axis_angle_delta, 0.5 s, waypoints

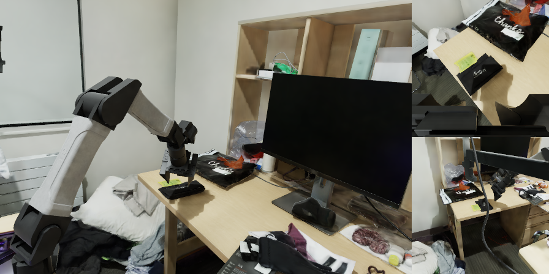R 407 297 92, 32 53 -78, 85 -53 -1, 74. Camera 107 -491 509, 44 86 -27, 90 -44 7

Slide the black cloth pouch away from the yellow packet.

position: 2.0 4.8 -0.4; rotation: -0.40 -0.90 -0.17 0.5; gripper: 0.0
